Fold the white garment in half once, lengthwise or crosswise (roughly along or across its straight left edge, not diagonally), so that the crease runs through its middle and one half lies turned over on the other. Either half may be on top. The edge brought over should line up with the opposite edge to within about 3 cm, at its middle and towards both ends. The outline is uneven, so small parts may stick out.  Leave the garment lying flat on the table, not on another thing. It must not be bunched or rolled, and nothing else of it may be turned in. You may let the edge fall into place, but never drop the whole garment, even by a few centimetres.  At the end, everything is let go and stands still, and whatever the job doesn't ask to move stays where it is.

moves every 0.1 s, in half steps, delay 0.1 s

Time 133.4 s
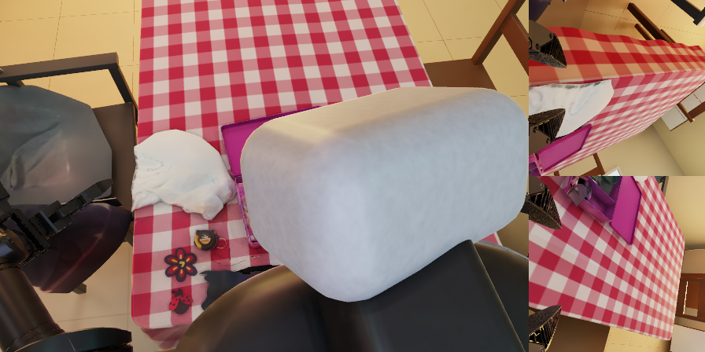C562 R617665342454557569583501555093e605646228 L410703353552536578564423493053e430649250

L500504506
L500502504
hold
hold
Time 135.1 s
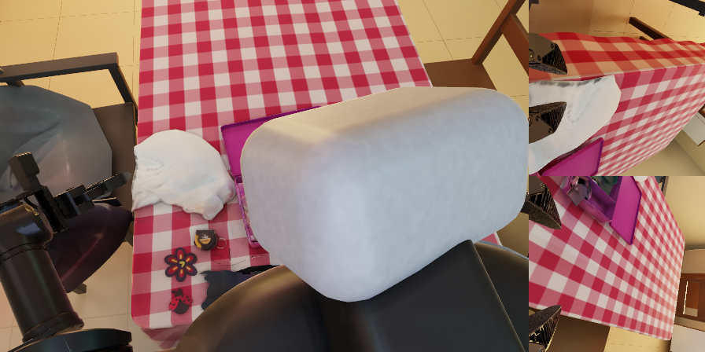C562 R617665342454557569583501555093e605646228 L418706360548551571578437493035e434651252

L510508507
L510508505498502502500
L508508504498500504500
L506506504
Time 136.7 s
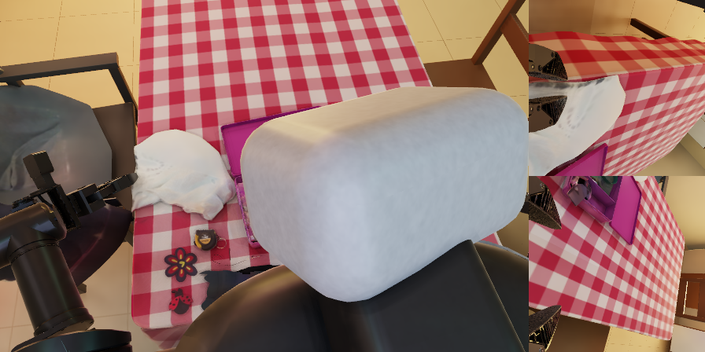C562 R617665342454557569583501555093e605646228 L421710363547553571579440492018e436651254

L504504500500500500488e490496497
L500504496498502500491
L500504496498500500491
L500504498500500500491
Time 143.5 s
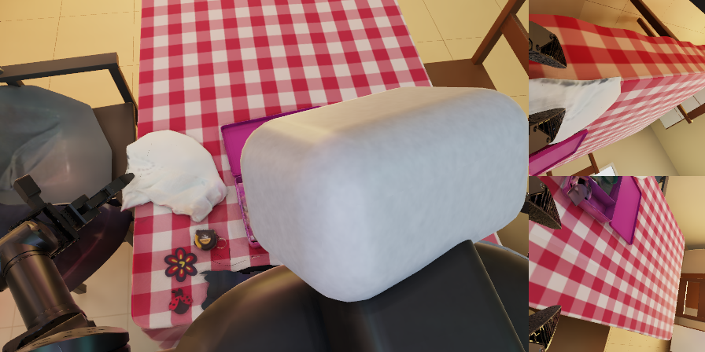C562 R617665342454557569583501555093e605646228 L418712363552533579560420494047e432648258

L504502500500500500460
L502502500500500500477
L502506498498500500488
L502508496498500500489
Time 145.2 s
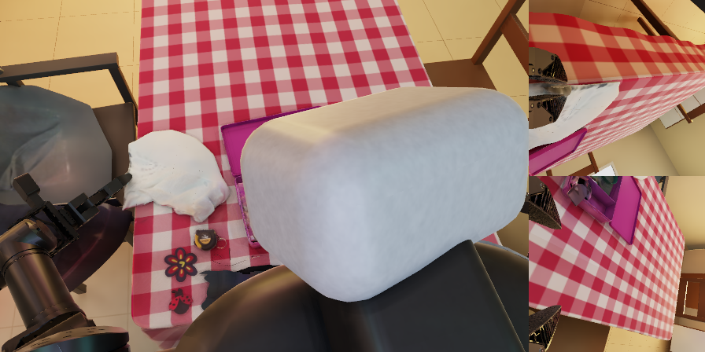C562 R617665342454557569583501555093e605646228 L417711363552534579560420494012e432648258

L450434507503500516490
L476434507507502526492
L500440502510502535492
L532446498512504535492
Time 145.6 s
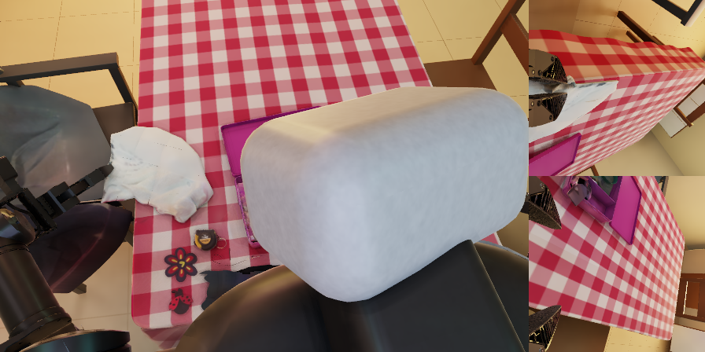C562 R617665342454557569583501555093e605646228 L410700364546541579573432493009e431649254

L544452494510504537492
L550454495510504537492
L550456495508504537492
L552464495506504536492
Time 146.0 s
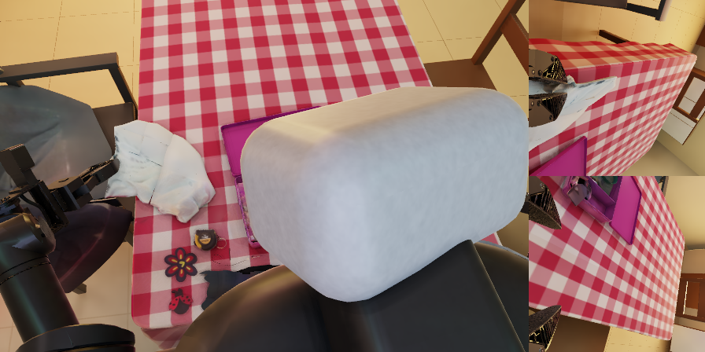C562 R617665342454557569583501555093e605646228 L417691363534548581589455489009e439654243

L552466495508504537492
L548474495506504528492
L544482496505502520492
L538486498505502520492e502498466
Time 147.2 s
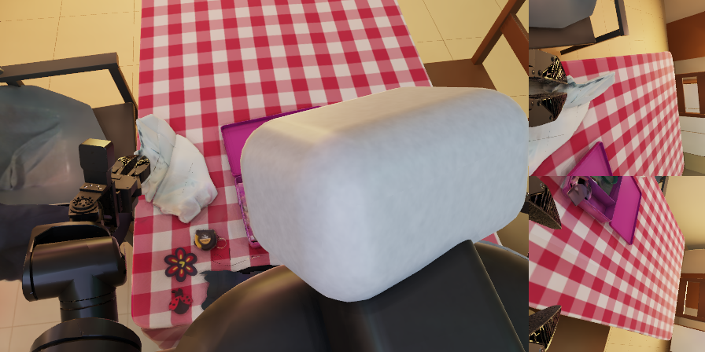C562 R617665342454557569583501555093e605646228 L434684360508553585599505488009e448656226

L530504494501504516492
L534508494501504514492
L532508496501502520492
L542510494501504520492
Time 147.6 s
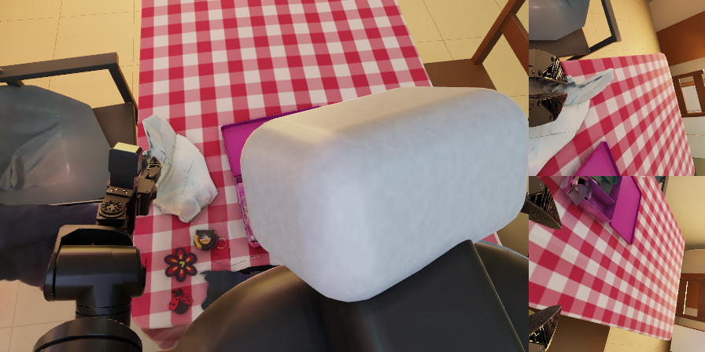C562 R617665342454557569583501555093e605646228 L439684360499551586597521488009e446655222

L532510494501504512492
L530512494501504512492
L528512494501502520492
L538516494501502522492
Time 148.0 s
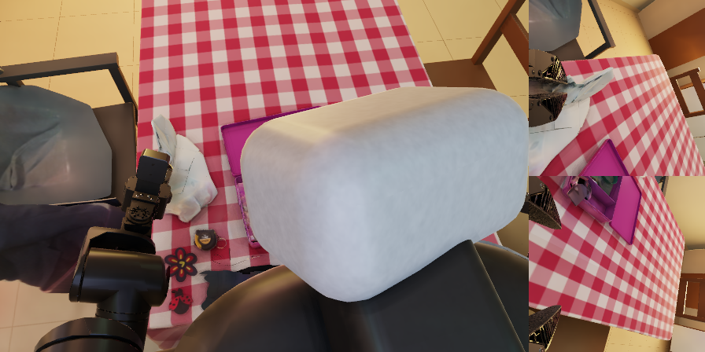C562 R617665342454557569583501555093e605646228 L444685359493548587593534489009e447655220

L530514494499504512492
L528516494499504512492e490496499
L522516495501502520492
L534522494499504520492
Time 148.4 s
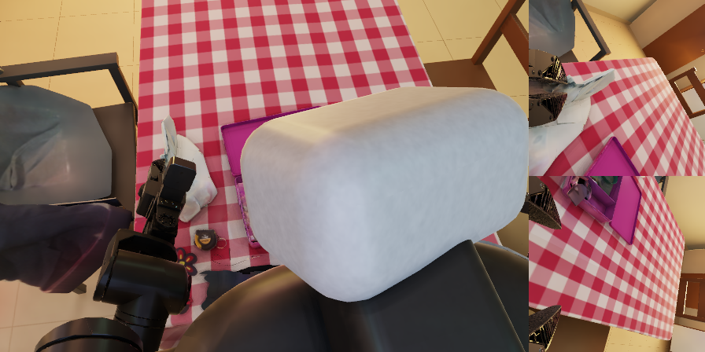C562 R617665342454557569583501555093e605646228 L449686359486546588588547489009e446654220

L526518495499502514492
L522518495499502512492
L518520497499502512492
L522522495499502512492
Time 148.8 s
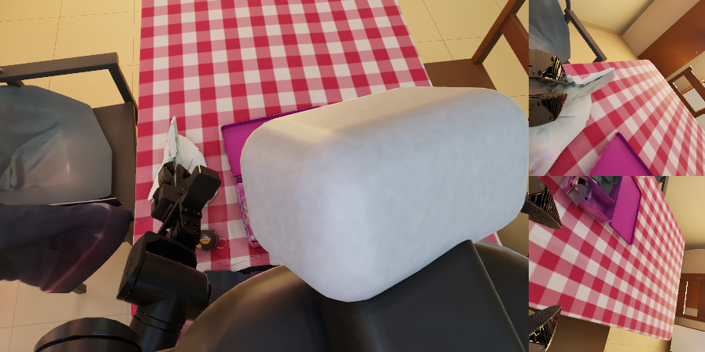C562 R617665342454557569583501555093e605646228 L453688358481542589581557490009e446655221

L518522495499502512492
L518522495497502510492
L514522495498500508492
L512522495498500506492
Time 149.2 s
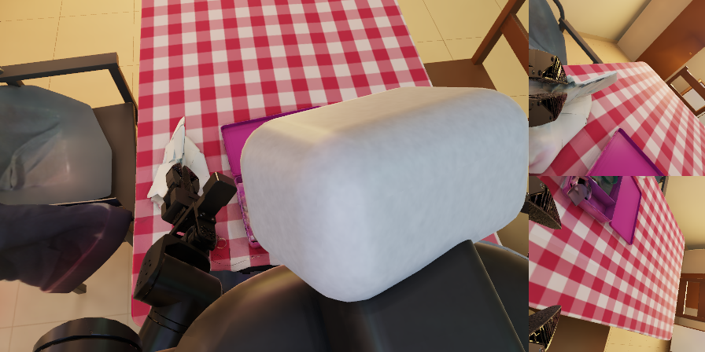C562 R617665342454557569583501555093e605646228 L456690358478539590576565491009e447655221

L510522495498500506492
L508518496498500506492
L510508501500502506492
L510504501
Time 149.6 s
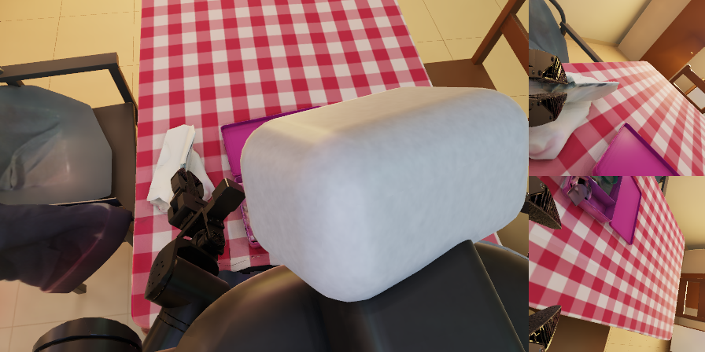C562 R617665342454557569583501555093e605646228 L457693357476539589572568490009e448655222

L510506501500502504492
L508506502502500504492
L508506500502500504492
L510508501500502504492
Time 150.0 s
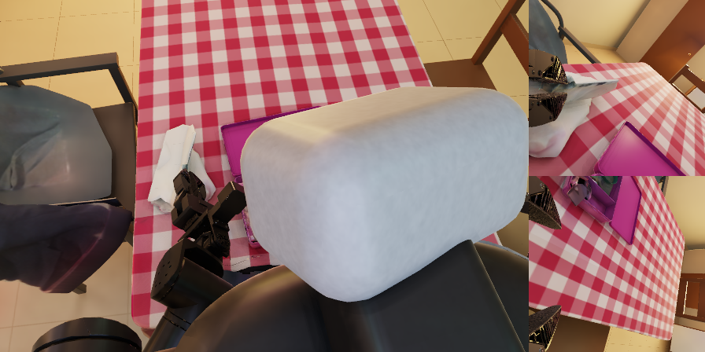C562 R617665342454557569583501555093e605646228 L458694357474537589570571491009e449656223

L510508501500502504492
L510508501500500504492
L510510499500500504492
L510510499498502504492
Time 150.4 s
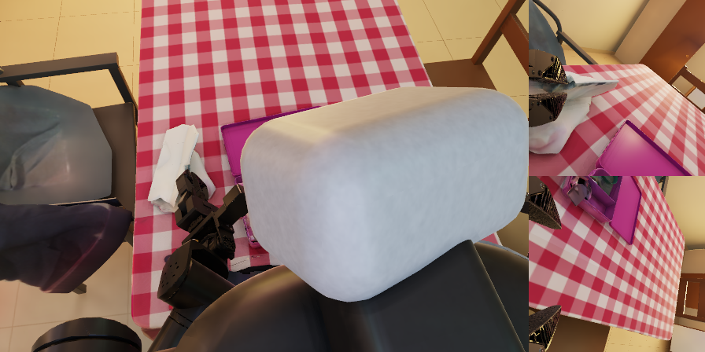C562 R617665342454557569583501555093e605646228 L459695357473535590567574492009e450656223

L508510500
L504504502
hold
hold
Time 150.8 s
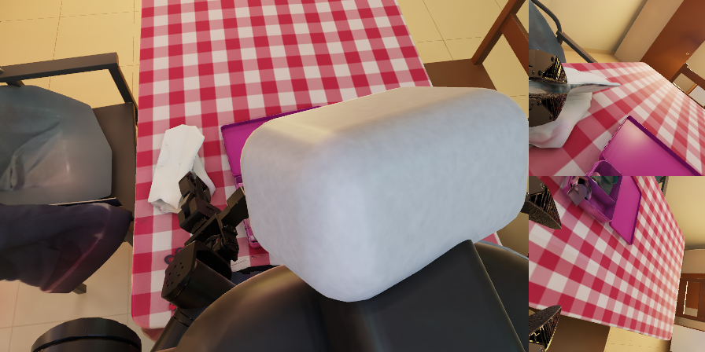C562 R617665342454557569583501555093e605646228 L460697357473536589565575490009e450656224

hold
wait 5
L502500500502500500518
L500500500502500500518
L498502498500500502515
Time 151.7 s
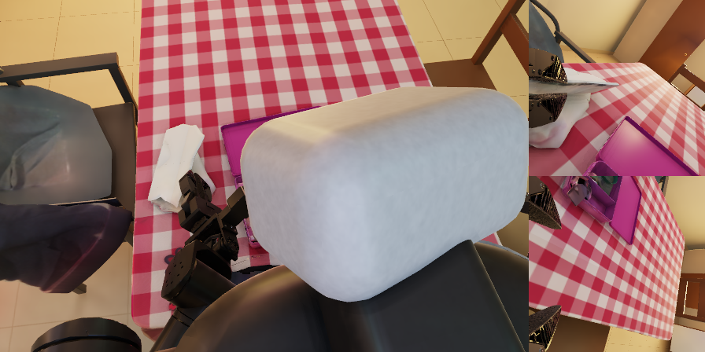C562 R617665342454557569583501555093e605646228 L461696357473535590566575491015e450656224

L498502498500498502506
hold
hold
hold
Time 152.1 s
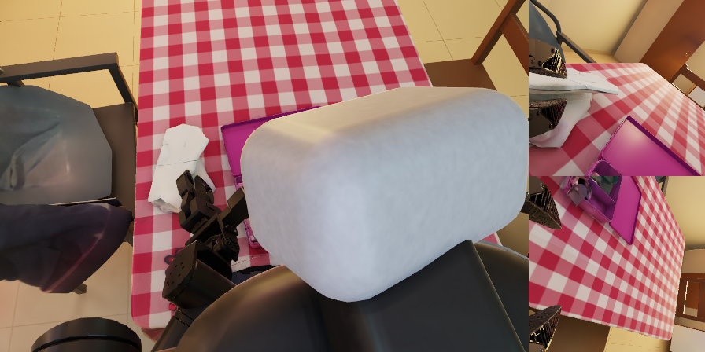C562 R617665342454557569583501555093e605646228 L460697357472535590565575491025e450656224

hold
L507496490500500500507
L513494481500500500507
L515494475500500498506
L516494473
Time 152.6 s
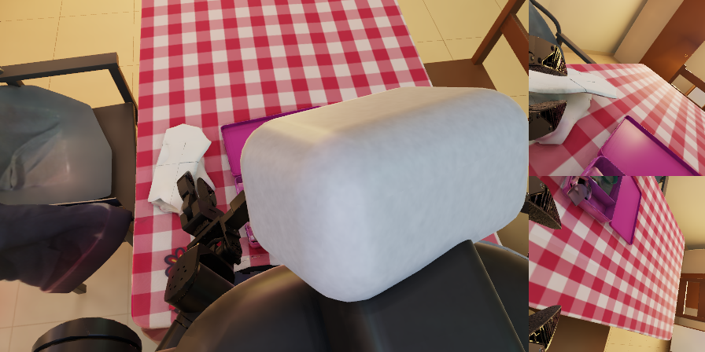C562 R617665342454557569583501555093e605646228 L462696355472534590565575491031e450656222

L511496477
L504480462505508490512
L495464446511514483511
L465450440513516481520
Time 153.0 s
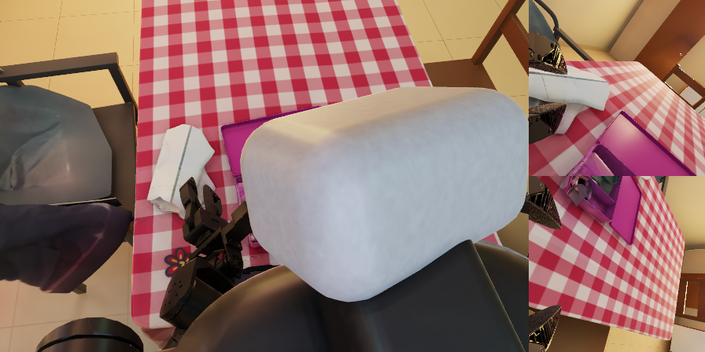C562 R617665342454557569583501555093e605646228 L465693350476534591568572491036e449654216

L449444443511516479515
L458464468507508490509
L479490489
hold
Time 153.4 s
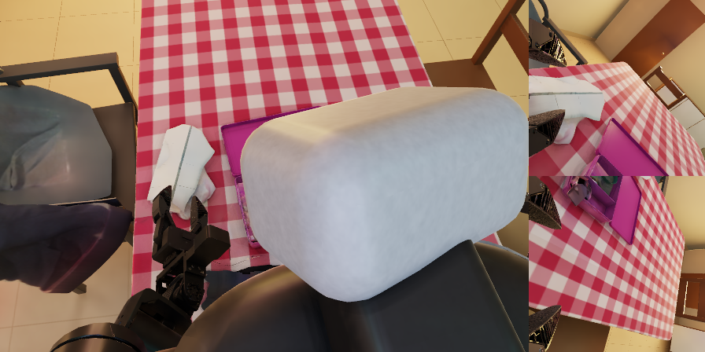C562 R617665342454557569583501555093e605646228 L459684340490529595576564489055e436642201

hold
hold
hold
hold
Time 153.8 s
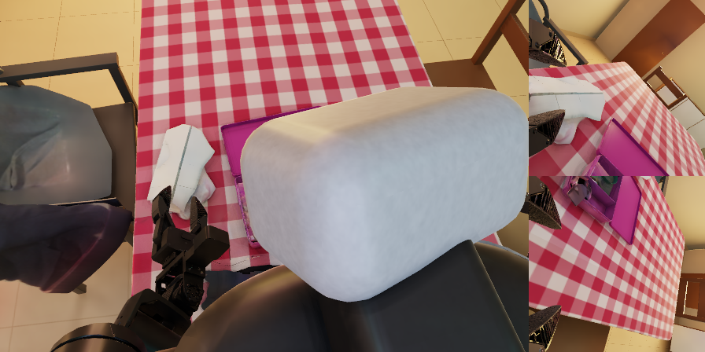C562 R617665342454557569583501555093e605646228 L458684340490529595576564489055e436642201

hold
hold
hold
hold
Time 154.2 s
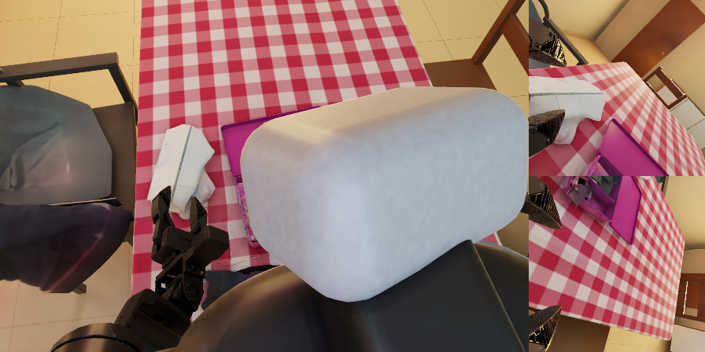C562 R617665342454557569583501555093e605646228 L458684340490529595576564489055e436642201

hold
hold
hold
hold
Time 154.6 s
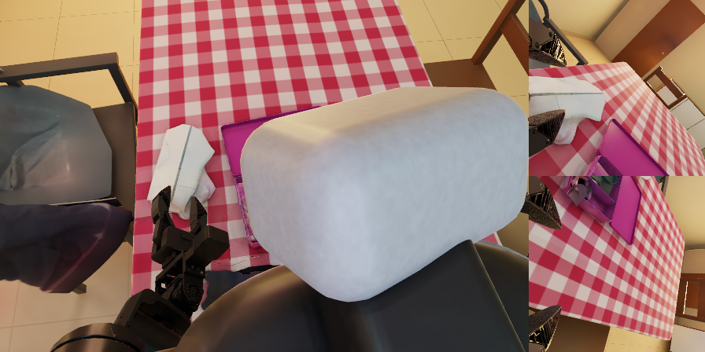C562 R617665342454557569583501555093e605646228 L458684339490529595576564489055e436642201

done
